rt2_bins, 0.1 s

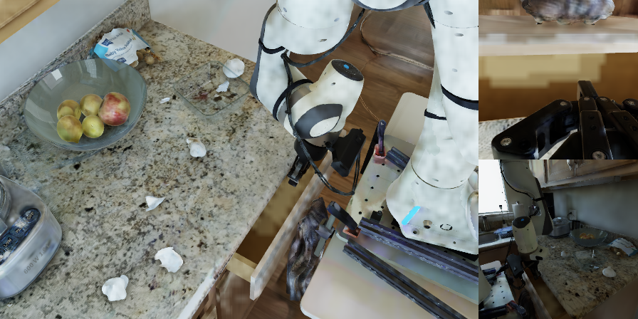R 273 23 -20, 15 16 -98, 1 99 17, 0. Camera 83 660 946, 28 -52 -80, -88 -47 0

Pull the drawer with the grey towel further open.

0 129 128 121 128 127 128 255
